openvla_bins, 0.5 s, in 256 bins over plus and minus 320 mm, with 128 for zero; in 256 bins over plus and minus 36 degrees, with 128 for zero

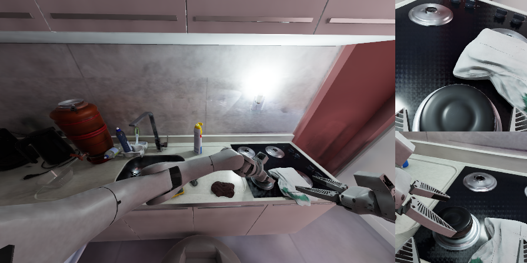R 502 238 506, -31 9 95, 93 -20 32, 118. L 399 262 678, 64 38 66, 54 38 -75, 118. Base. Camera 660, 0 -84 -54

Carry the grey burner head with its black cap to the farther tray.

128 128 128 128 128 128 255 109 107 102 161 139 110 255 128 128 128
